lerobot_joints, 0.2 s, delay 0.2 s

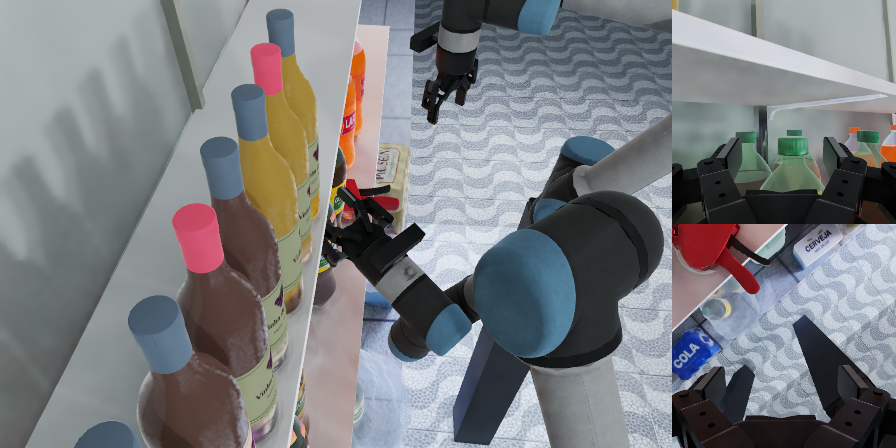R joints -204 -117 117 -89 -91 17, 322 -348 308, -1 -1 -100, -64 -77 2, 85. L joints -230 -55 119 -260 -81 3, 531 -17 335, 73 -62 28, -65 -76 0, 62. Camera 447 626 982, 8 -68 -73, -99 -11 0
{"right_j1.pos": -203.5, "right_j2.pos": -117.3, "right_j3.pos": 116.6, "right_j4.pos": -88.9, "right_j5.pos": -91.0, "right_j6.pos": 16.6, "right_grip.pos": 100, "left_j1.pos": -230.4, "left_j2.pos": -55.2, "left_j3.pos": 118.8, "left_j4.pos": -260.2, "left_j5.pos": -80.7, "left_j6.pos": 2.7, "left_grip.pos": 73}

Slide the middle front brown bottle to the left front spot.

{"right_j1.pos": -203.5, "right_j2.pos": -117.3, "right_j3.pos": 116.6, "right_j4.pos": -88.9, "right_j5.pos": -91.0, "right_j6.pos": 16.6, "right_grip.pos": 100, "left_j1.pos": -230.8, "left_j2.pos": -54.6, "left_j3.pos": 117.9, "left_j4.pos": -259.7, "left_j5.pos": -81.5, "left_j6.pos": 2.6, "left_grip.pos": 73}
